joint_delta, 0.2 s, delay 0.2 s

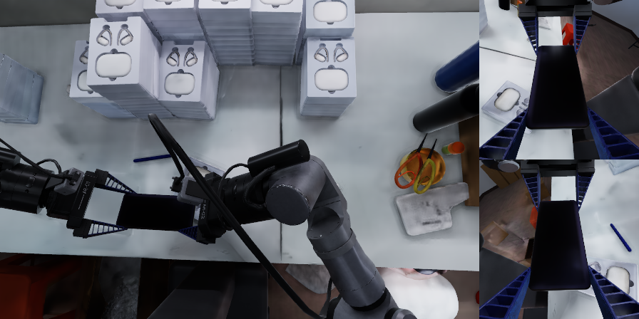R joints -30 -49 17 -106 -107 83 -131, 283 -65 266, -19 84 -50, 92 -2 -38, 78. L joints -28 45 -12 -102 107 86 135, 286 63 268, -22 -86 -46, -92 2 39, 78. Camera 328 -237 868, 12 9 -99, 2 -100 -9

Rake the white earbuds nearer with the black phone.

R502498498498499500496525 L500500501499500496500460
